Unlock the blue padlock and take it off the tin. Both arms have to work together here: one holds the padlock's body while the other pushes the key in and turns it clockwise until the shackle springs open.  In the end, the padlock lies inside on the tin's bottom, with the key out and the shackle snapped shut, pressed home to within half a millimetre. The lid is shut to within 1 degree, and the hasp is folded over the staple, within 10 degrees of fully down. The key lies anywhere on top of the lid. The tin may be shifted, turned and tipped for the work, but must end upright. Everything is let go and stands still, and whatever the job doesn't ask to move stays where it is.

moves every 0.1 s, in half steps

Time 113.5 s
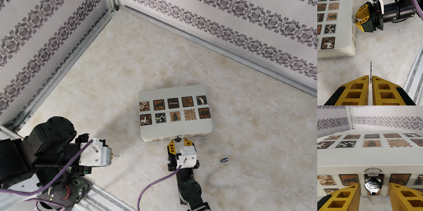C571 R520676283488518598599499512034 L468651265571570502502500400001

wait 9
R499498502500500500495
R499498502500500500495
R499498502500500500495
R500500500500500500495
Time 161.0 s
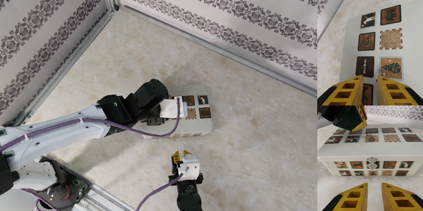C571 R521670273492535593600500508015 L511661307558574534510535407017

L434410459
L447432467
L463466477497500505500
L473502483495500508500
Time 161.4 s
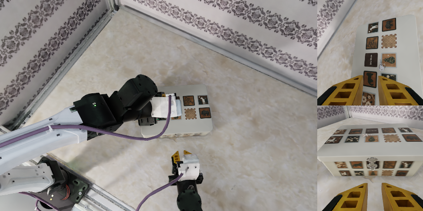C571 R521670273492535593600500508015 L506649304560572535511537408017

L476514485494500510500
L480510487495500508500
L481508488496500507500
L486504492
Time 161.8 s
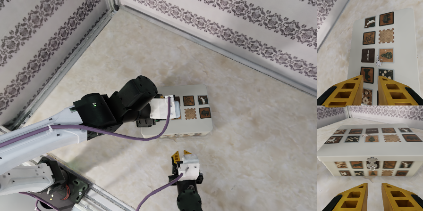C571 R521670273492535593600499508015 L505651303558575534509535407017

L490498494
L493496496
L497494498
hold
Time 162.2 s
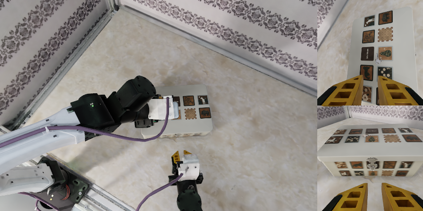C571 R521670273492535593600499508015 L504650303557575534509535407017

hold
hold
hold
hold
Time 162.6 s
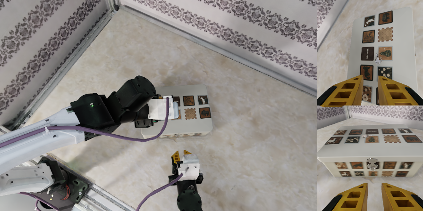C571 R521669273492535593600500508015 L504650303557575534509535407017

hold
hold
hold
hold
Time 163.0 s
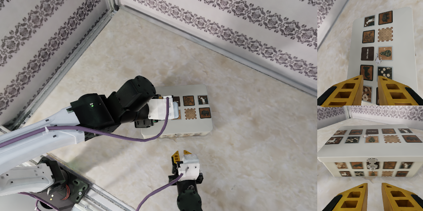C571 R521669273492535593600500508015 L504650303557575534509535407017

hold
hold
hold
hold
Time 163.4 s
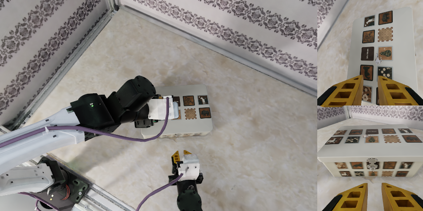C571 R521669273492535593600500508015 L504650303557575534509535407017

done
